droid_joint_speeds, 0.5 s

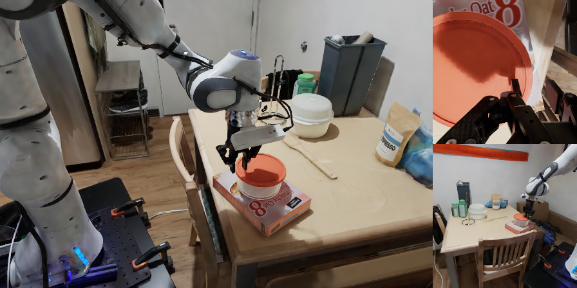R joints -5 1 -6 -139 2 140 -92, 482 -88 148, 2 2 -100, -98 19 -2, 35. Camera 70 -615 688, 44 70 -56, 85 -53 0

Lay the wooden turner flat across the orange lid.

[0.01, 0.17, 0.05, 0.38, -0.04, -0.27, 0.09, 0.60]
